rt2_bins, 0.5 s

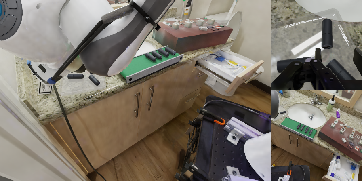R -12 645 53, 62 29 -73, 42 -91 0, 51. Camera -309 314 354, 65 30 -70, 45 -89 4

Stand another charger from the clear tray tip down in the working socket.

0 128 128 128 127 127 128 109
